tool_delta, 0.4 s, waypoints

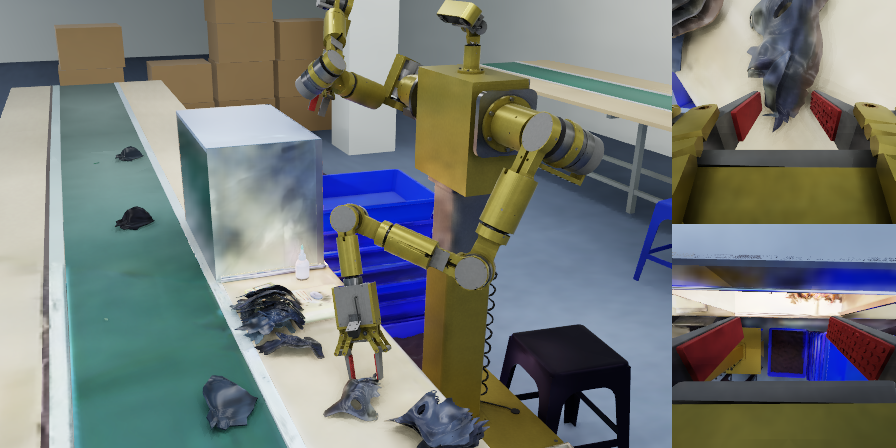R -65 458 2290, -29 95 -12, -37 1 93, 83. L 66 853 1368, 14 92 -37, -93 25 28, 56. Camera 870, 0 34 94, 100 0 0

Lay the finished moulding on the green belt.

R500500500500500500500 L500502506493492502458
